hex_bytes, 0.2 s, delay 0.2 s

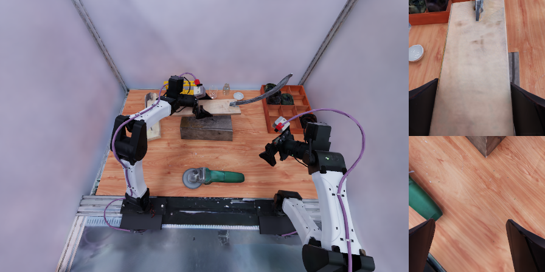R 252 637 316, -58 57 58, 71 0 70, 87. L 19 654 549, 97 22 5, 1 16 -99, 81. Camera 857, -1 86 51, 100 2 0

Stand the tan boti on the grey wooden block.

8008008008008008000007E28008187E57EF7E489D
